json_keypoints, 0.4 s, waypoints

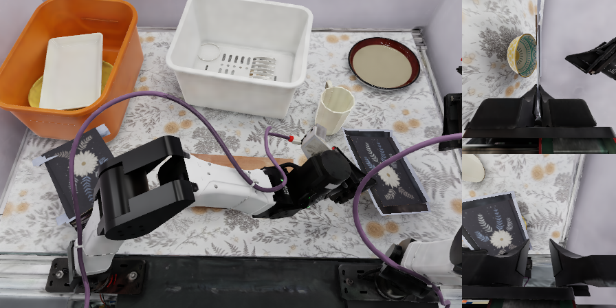R 251 -428 168, 42 -1 -91, 4 -100 3, 40. L 187 -262 121, 51 -77 -39, 11 -39 91, 2. Camera -118 8 775, 48 2 -88, 3 -100 -1
{"right": {"points": [201.5, -426.3, 277.2, 250.2, -397.6, 167.1, 252.5, -458.1, 169.0]}, "left": {"points": [125.8, -170.3, 167.8, 187.9, -266.8, 130.8, 185.5, -258.0, 110.5]}}

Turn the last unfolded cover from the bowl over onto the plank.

{"right": {"points": [201.8, -426.8, 275.8, 249.3, -397.9, 165.3, 251.5, -457.7, 166.9]}, "left": {"points": [126.4, -170.9, 173.7, 188.7, -267.2, 137.3, 186.6, -259.6, 118.9]}}
